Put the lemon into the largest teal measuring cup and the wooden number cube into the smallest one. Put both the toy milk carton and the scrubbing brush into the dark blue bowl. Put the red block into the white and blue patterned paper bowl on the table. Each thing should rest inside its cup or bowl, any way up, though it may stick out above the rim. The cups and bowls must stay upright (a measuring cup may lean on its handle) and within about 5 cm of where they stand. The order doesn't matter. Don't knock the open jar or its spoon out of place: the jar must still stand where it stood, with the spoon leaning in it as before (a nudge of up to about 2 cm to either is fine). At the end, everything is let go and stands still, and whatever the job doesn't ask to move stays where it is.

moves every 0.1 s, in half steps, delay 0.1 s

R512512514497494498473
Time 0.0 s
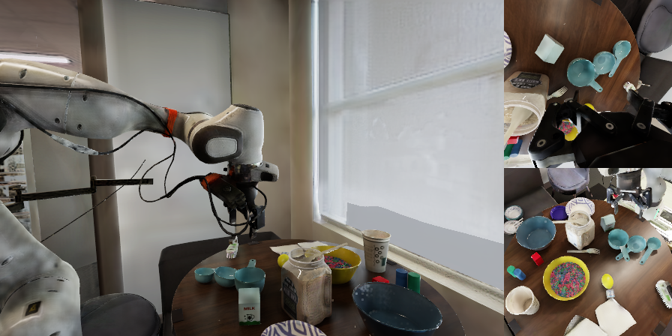C504 R492558423494595530436473572088e391488347

R524522528491486496473
R542536548486476492476
R557544561481470491486
R556538559481472491500
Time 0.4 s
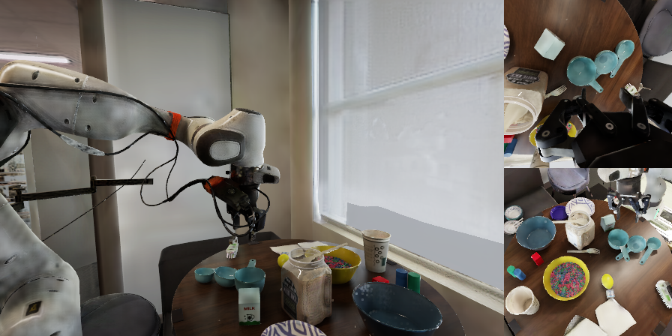C504 R495562427494596526430478568061e395488350

R562540560481470491500
R567540561481468491500
R561532555483472493500
R565534560480470493500
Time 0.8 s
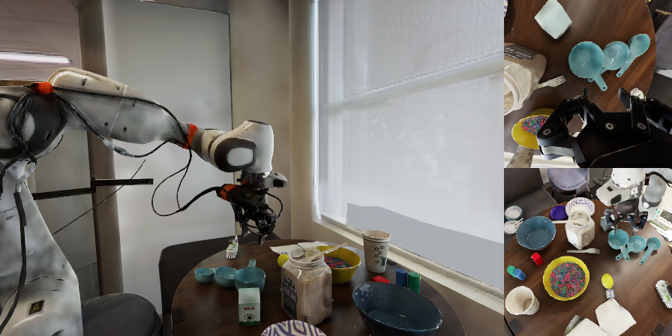C504 R502569435494598517420485559061e406487358

R568536562480468493500
R562530558482470494500
R564534562482468494500
R567538564481466496500
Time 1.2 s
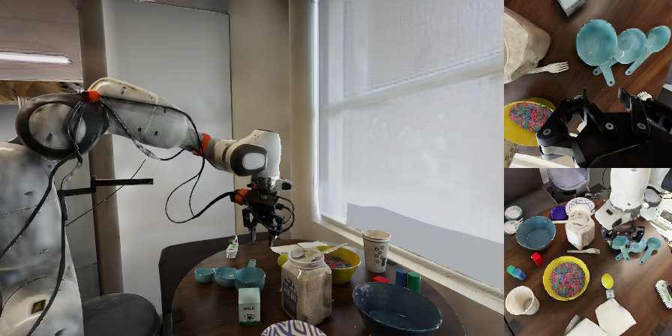C504 R509575443496600508413492548061e416488368

R560532556482470497500
R561534559481470499500
R559532555480470500500
R555528553480472500500
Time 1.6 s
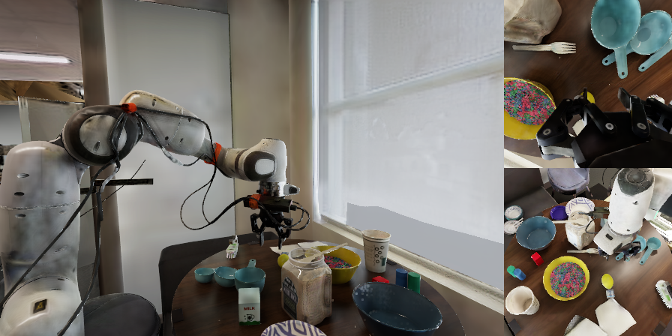C504 R516581451497600500407497535061e426492377

R543518539484478501500
R538514533484482501500
R533508526486484502500
R531504525487484501500
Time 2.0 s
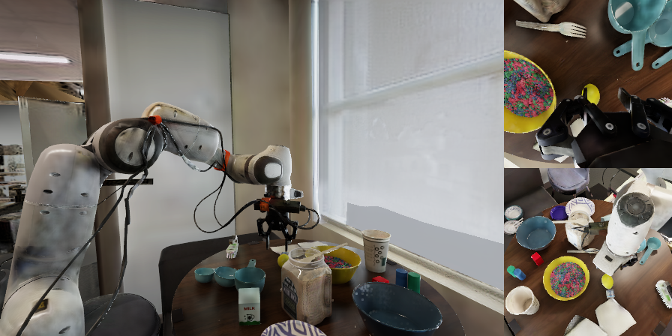C504 R521586456497600494404499527061e433496384

R527504524489486502500
R525504520490486500500
R521502518490488500500
R520502517490488500500
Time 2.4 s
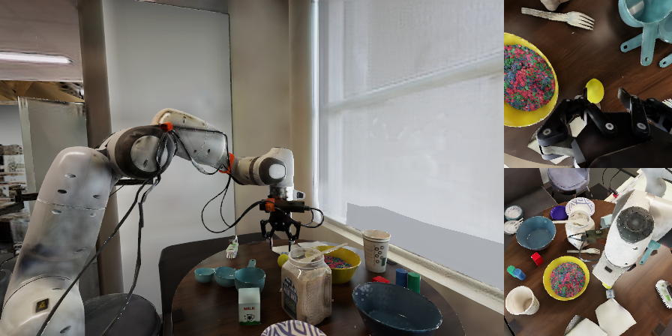C504 R524588459497600491402500522061e437499388

R518500516492490501500
R518500516492490501500
R515498511492492501500
R512496507493494500500
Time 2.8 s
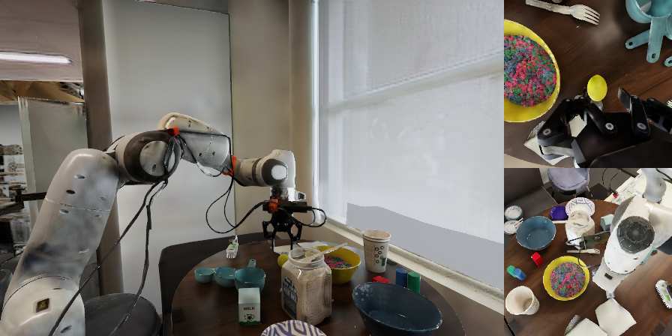C504 R526589461497599489402499518061e439501390

R508494503494496501500
R506492502494496501500
R504490501494496501500
R504490501496496499500
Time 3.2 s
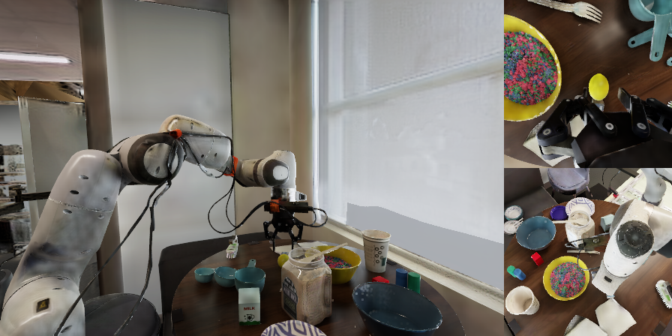C504 R526589461497599488402499518061e440502391

R503492502
R502496501
hold
hold
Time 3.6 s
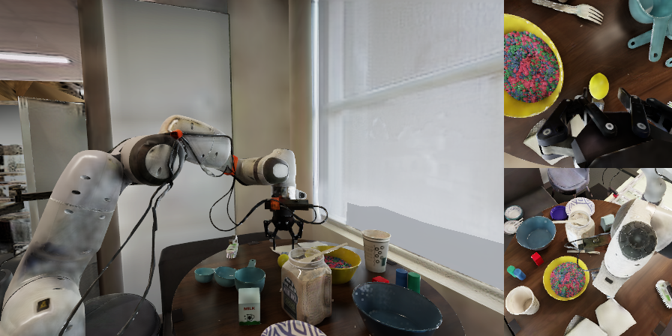C504 R527588462498599486401500516061e440503392

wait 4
R501524498
R503548500
R503562500
R503566500
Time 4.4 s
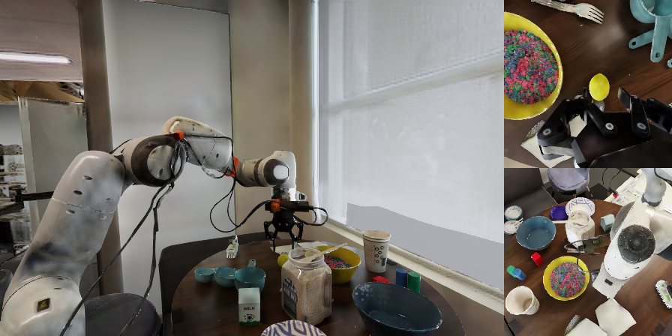C504 R527592462497599485401499516061e441504393

R503556500
R502542497
R502524497
R502512497
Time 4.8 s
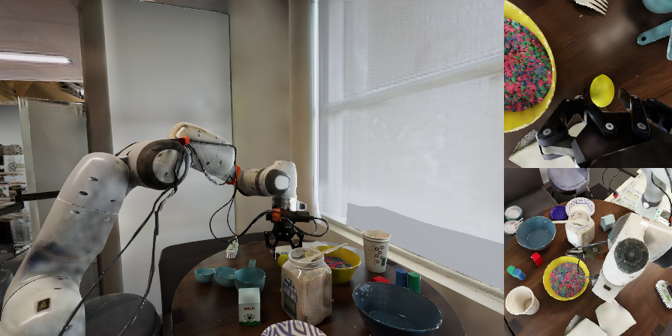C504 R527599462496599485401499516061e442505394

R502504497
R502504497
R501502496501500498460
R498500493501500498460
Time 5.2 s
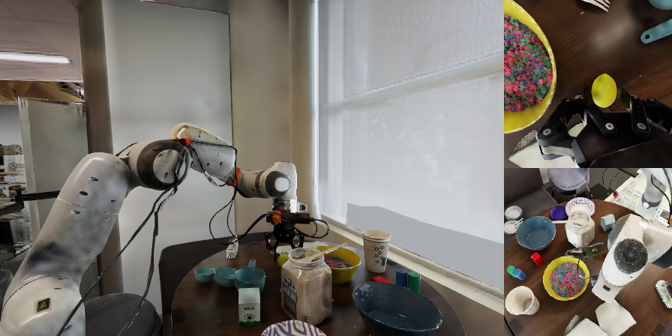C504 R528600462497599485401500516058e442505394

R496498495501500498460
R495496496500500500460
R495494496500500500460
R498496499500500500460
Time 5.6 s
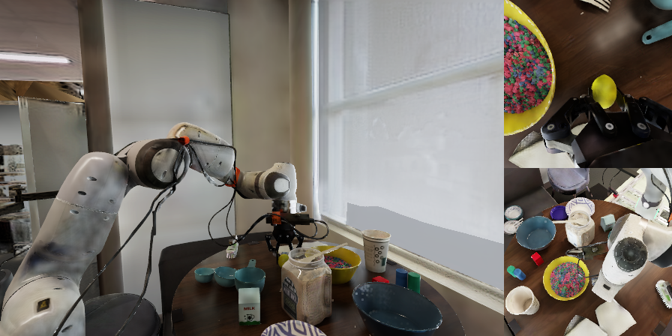C504 R527600462498599486401500516044e442505393

R500498500500500500460
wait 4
R500480500
R498458499
R480434476503504500490
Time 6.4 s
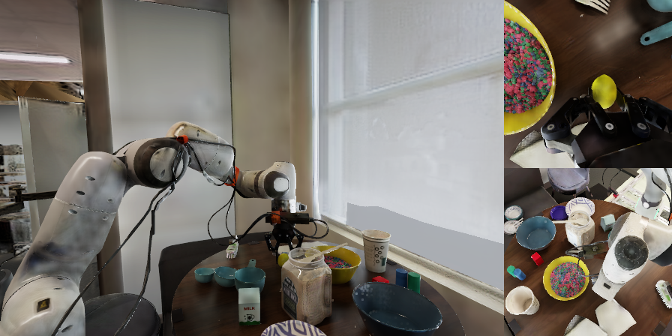C504 R527598462498599486401501516044e440503392

R463416453504508501490
R445420433504510501490
R432432420506512502490
R425448420508512503490
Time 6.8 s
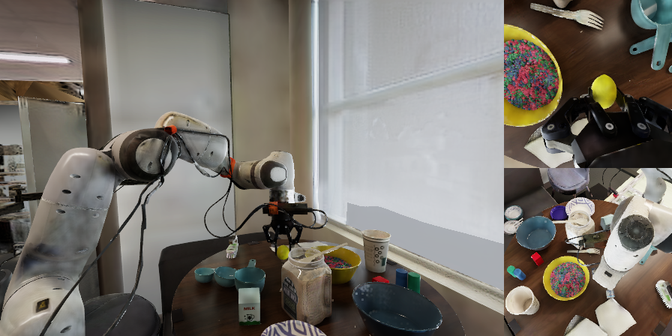C504 R524587455500599488402502518044e435498386

R419462421508514503490
R419468424510514503490
R424472432513514502490
R424478432514514501490
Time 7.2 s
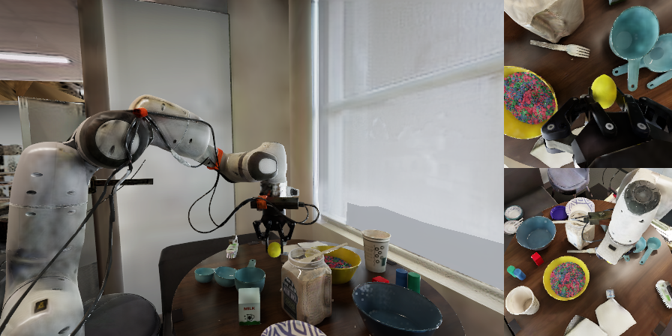C504 R515581443500599489403502522044e424491376

R425480433514516501490
R427484437514514501490
R443490456514512501490
R450496463513510502490
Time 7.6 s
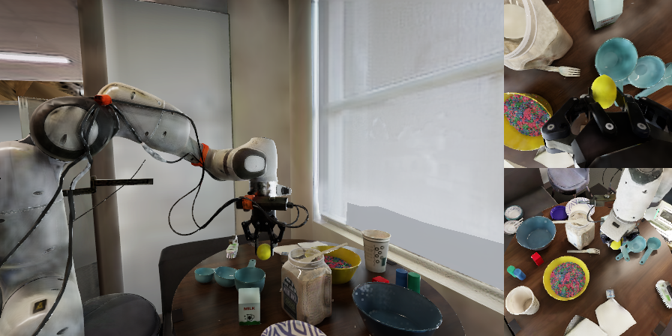C504 R507579432500600492404502527044e414488366

R458500472512510501490
R462504477512510501490
R467502481512510501490
R471500486510508503490
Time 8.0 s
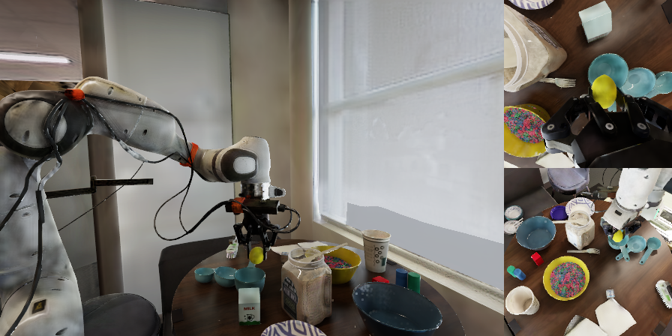C504 R502579427501600495405502530044e408487360

R475498490510508503490
R479498495510508503490
R482498497510508503490
R482498497510506503490
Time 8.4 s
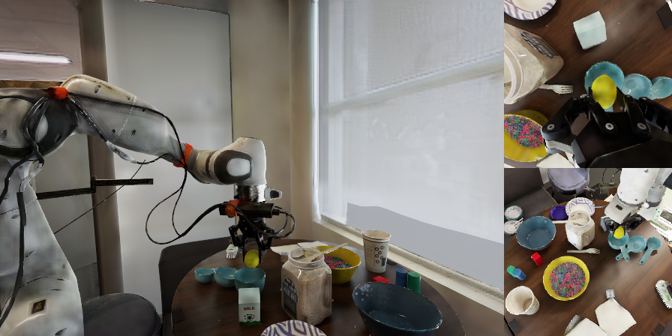C504 R499580424501600496405502531044e404486357

R484496498509506501490
R486496502509506501490
R491494506508506503490
R494494508508506503490
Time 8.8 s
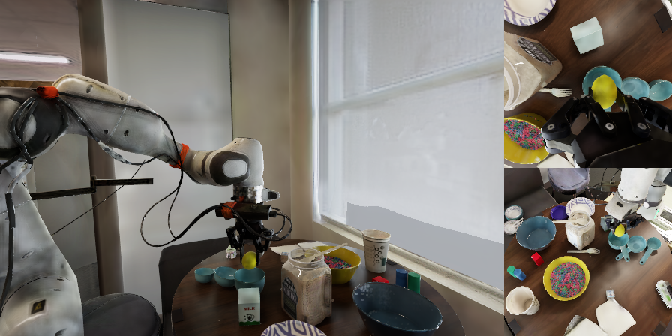C504 R498580422501600497405502532044e402486356

R497496510508504503490
R496496512508504503490
R498496513508504503490
R497496510506504502490
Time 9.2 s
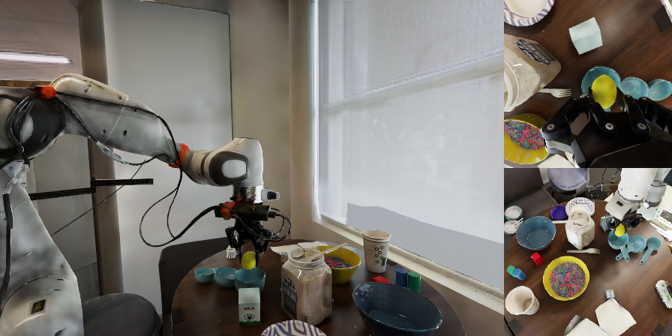C504 R497580423500600498406501533044e402486355

R500496507
R500496503
hold
hold
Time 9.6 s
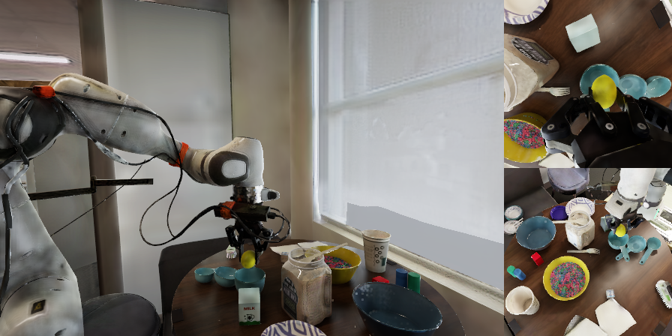C504 R497579423500600500406500534044e402486355

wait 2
R500526503
R499552502
R499570502
R500576500
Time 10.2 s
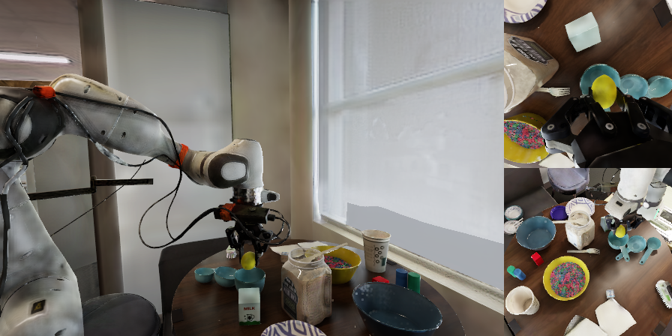C504 R497583424501600501406500534044e402486356

R500566500
R503554500
R504540501
R503530502
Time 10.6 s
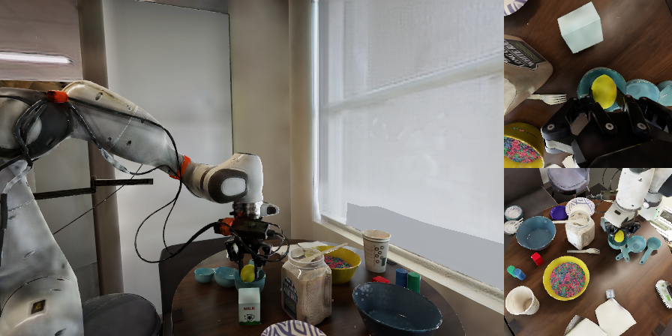C504 R497591423500600500406500534044e404486357

R503520502
R502514501
R502510501
R502508501
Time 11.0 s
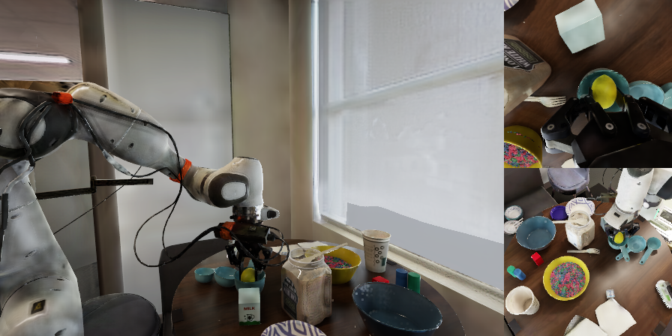C504 R497593423500600500406500534044e405486358

R502508501499500502514
R502508501499500502508
R502508501499500502508
R503506502
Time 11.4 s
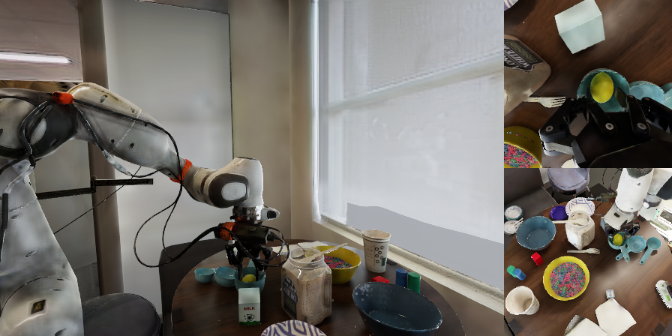C504 R497593423500600500406500534052e405486358

R503504502
hold
hold
R502496501
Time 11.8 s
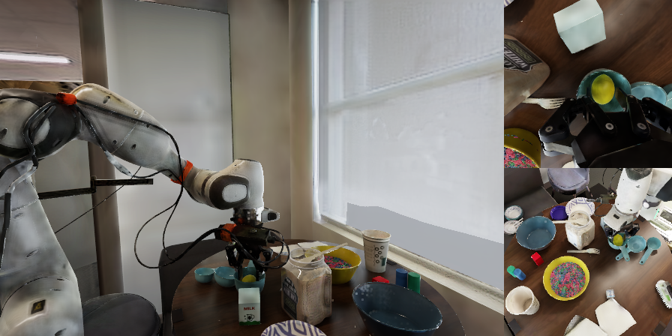C504 R497594423499600500406499534052e406486358

R503496500
R503496500
hold
R500474500
R500448500
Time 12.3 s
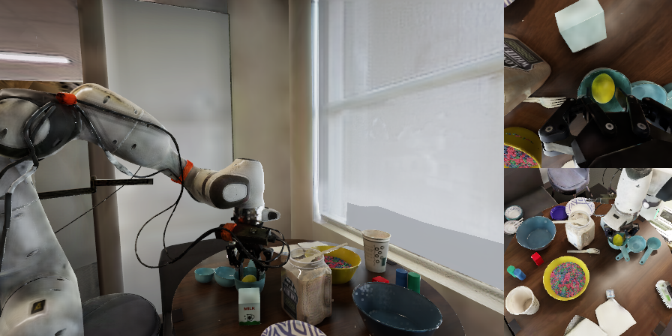C504 R497594424500600500406500534052e406486358

R514432525499498502507
R527420547499498502507
R536440569
R543466583
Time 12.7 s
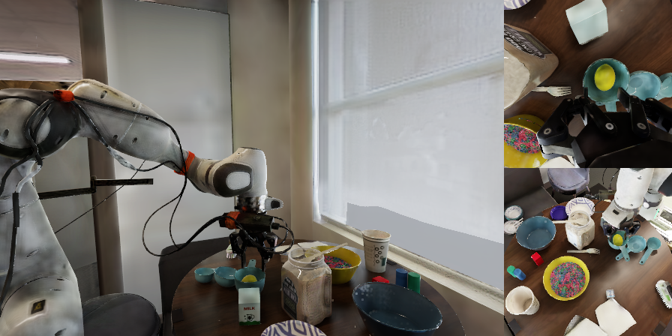C504 R502583428502600502406501534059e407487360

R547492589496498505500
R548510590495498506500
R551516589495498506500
R551514589495498506500
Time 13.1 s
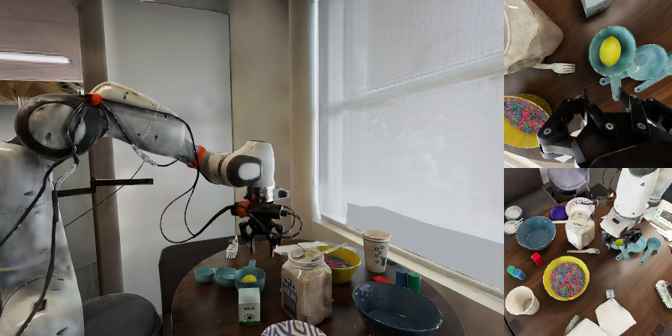C504 R509582441501600502406501533059e416488368

R550514588494498505500
R548514590495498504500
R548516590495498504500
R547518589495498504500
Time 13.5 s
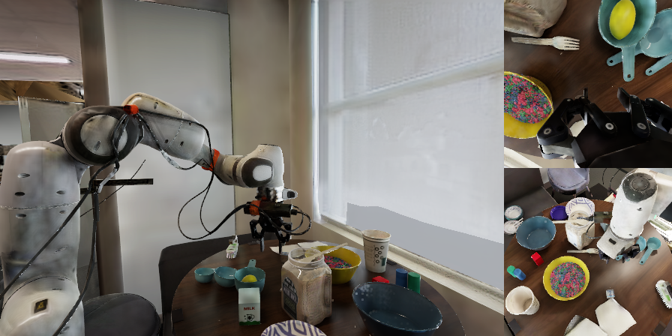C504 R517585453501600502405500532059e426492377

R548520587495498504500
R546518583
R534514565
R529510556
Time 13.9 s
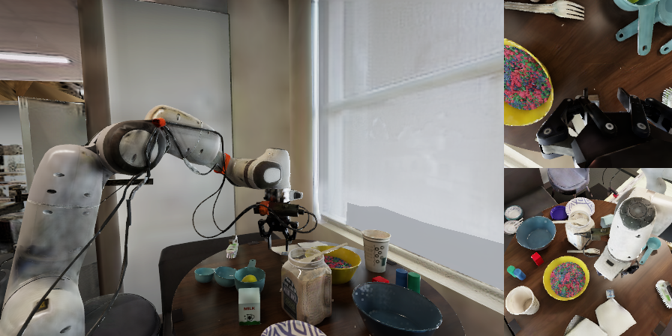C504 R524588464501600501405500531059e434497385

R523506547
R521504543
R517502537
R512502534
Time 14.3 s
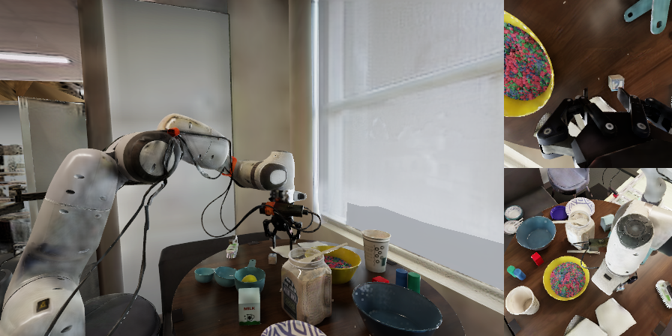C504 R528590470500600501405500531059e439502391

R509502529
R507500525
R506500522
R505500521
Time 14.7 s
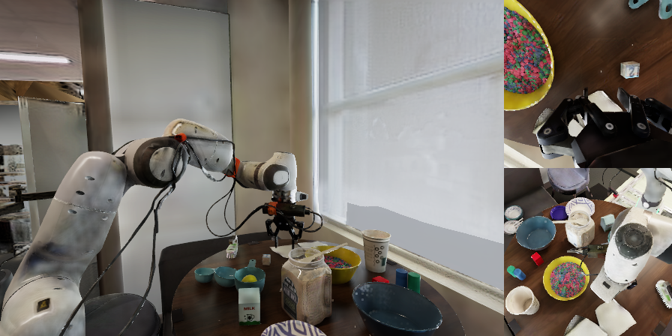C504 R530591474500600501405500531059e442504393

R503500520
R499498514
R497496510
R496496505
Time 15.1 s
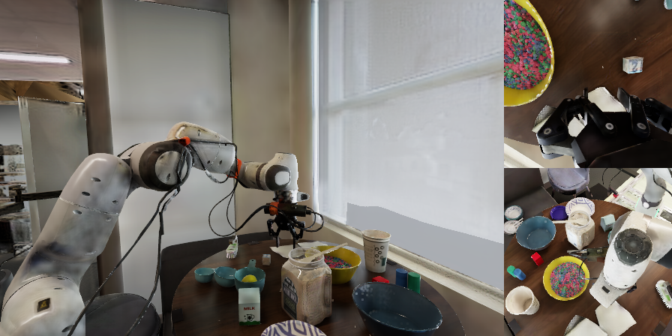C504 R531592476500600501405500531059e443506395

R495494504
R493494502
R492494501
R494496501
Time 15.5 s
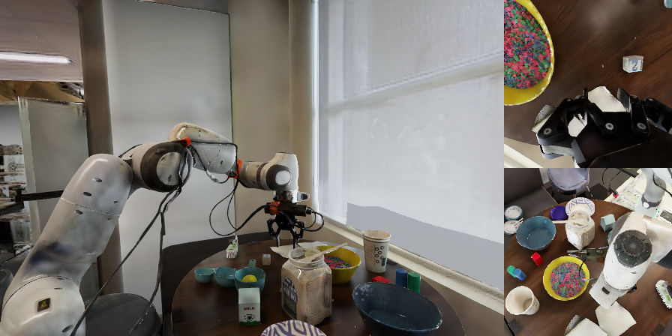C504 R531591476499600501405499531059e443507395

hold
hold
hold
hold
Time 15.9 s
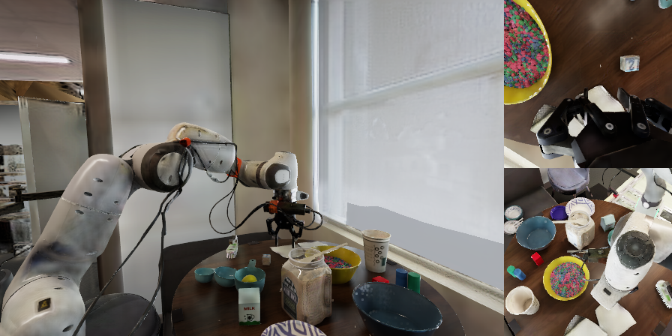C504 R530591477499600500405499532059e443507396

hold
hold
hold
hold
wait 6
